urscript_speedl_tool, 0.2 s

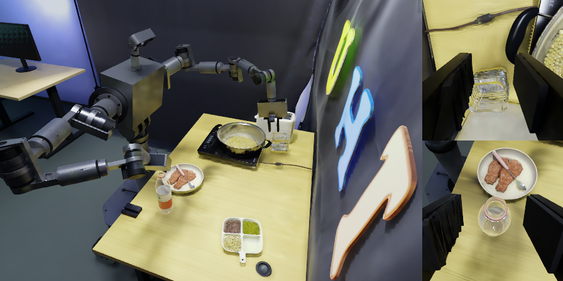R -214 668 779, 5 78 62, 100 0 -7, 52. L 335 719 1162, 18 98 -7, -94 20 29, 34. Camera 939, 0 56 83, 100 0 0

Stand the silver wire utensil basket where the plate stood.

speedl(in_tool([0.000, 0.000, 0.000, 0.00, 0.00, 0.00]), a=5) # right
rq_move(70) # right
speedl(in_tool([-0.030, -0.032, 0.008, 0.19, -0.13, -0.58]), a=5) # left
rq_move(140) # left
